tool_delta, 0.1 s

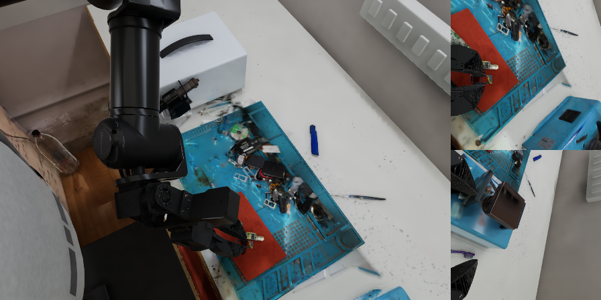R 249 520 -146, 48 59 65, 78 4 -62, 92. L 32 651 151, 64 77 -8, -13 1 -99, 13. Camera 710, 0 87 49, 100 0 0

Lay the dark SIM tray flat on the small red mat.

L483509528500503500487
